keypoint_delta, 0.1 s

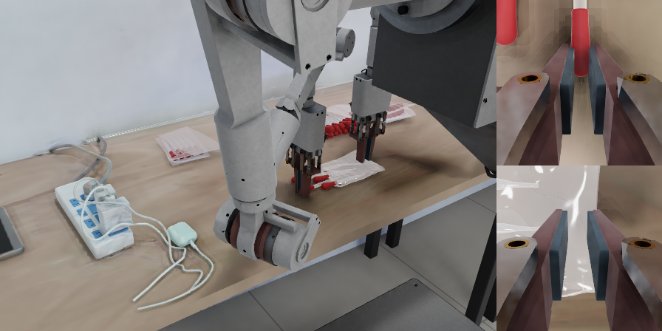R 259 540 970, 0 100 -1, 86 1 51, 12. L 109 550 850, 4 100 3, 58 0 -81, 8. Camera 569, 0 50 86, 100 1 0

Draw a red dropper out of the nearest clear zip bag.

R500500500496500498504500502 L493497494492500500498500492
